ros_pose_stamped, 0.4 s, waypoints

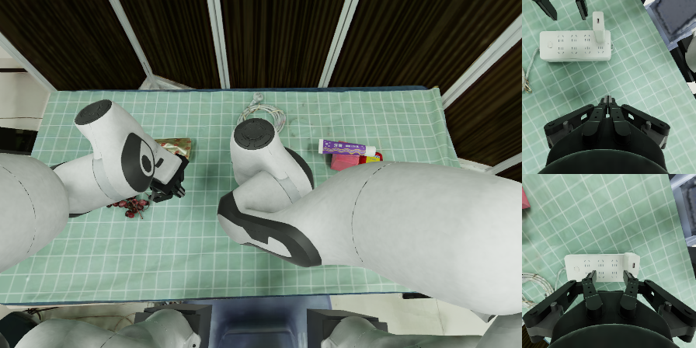R 365 35 118, 0 0 -100, -92 40 0, 55. L 367 240 120, -11 -23 -97, -91 41 0, 1. Camera 124 24 852, 38 -1 -92, 4 -100 2
right_pose: {position: {x: 0.3651, y: 0.0347, z: 0.1182}, orientation: {x: 0.546, y: -0.838, z: -0.001, w: 0.002}}
right_gripper: {position: 0.0551}
left_pose: {position: {x: 0.3669, y: 0.2404, z: 0.1197}, orientation: {x: 0.537, y: -0.834, z: 0.069, w: 0.108}}
left_gripper: {position: 0.0014}

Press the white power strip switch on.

right_pose: {position: {x: 0.3830, y: 0.0273, z: 0.1169}, orientation: {x: 0.547, y: -0.837, z: 0.001, w: -0.001}}
right_gripper: {position: 0.0546}
left_pose: {position: {x: 0.3669, y: 0.2406, z: 0.1196}, orientation: {x: 0.536, y: -0.833, z: 0.072, w: 0.113}}
left_gripper: {position: 0.0000}
